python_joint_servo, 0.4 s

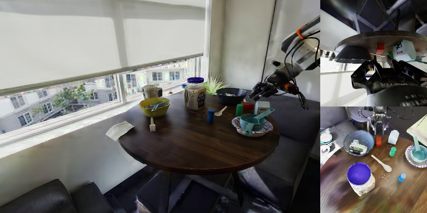R joints -1 16 -47 -113 65 102 -122, 539 -273 64, 52 57 -63, -73 68 1, 43. Camera 295 642 374, 68 -63 -37, -70 -71 -7
arm.servo_j([-0.024, 0.286, -0.828, -1.966, 1.131, 1.777, -2.131])
arm.gripper.move(0.043)

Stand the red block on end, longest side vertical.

arm.servo_j([-0.036, 0.323, -0.816, -1.957, 1.153, 1.759, -2.170])
arm.gripper.move(0.054)
